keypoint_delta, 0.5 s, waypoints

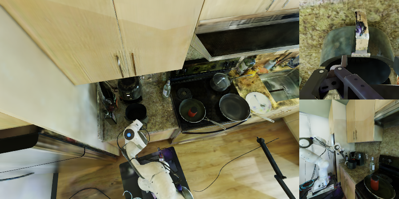R -138 1185 316, -2 93 37, -100 0 -4, 71. Camera 1446, 0 90 44, 100 0 0

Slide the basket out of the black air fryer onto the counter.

done
